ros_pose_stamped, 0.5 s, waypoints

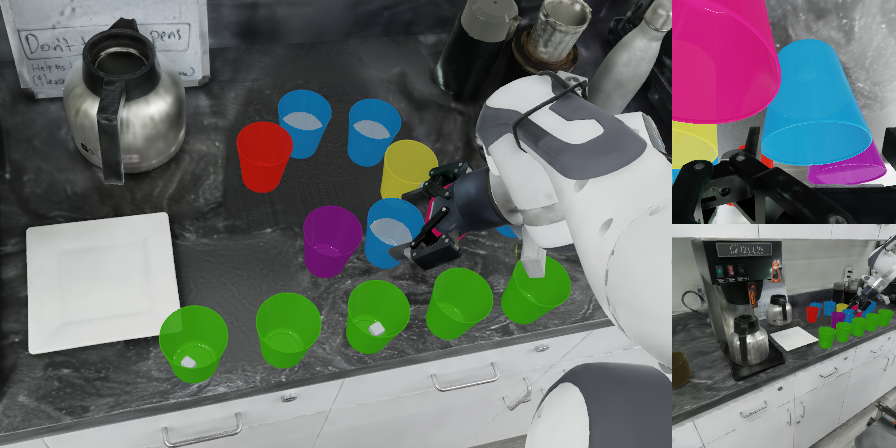R 616 -159 81, 28 55 -79, -88 48 2, 88. Camera 178 164 854, 49 -26 -83, -24 -96 15
pose: {position: {x: 0.6160, y: -0.1591, z: 0.0808}, orientation: {x: -0.481, y: 0.815, z: 0.174, w: 0.272}}
gripper: {position: 0.0881}

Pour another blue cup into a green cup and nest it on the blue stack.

pose: {position: {x: 0.6254, y: -0.1542, z: 0.0756}, orientation: {x: -0.476, y: 0.817, z: 0.165, w: 0.282}}
